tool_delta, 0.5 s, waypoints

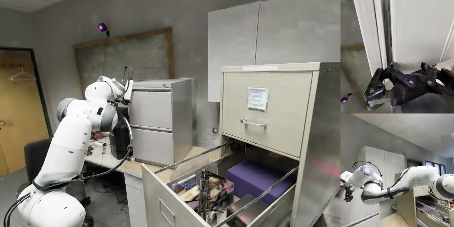R -301 194 1316, 35 43 83, -19 90 -38, 88. Camera 768, -1 25 97, 100 4 0

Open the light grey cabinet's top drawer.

R502527514493503499500
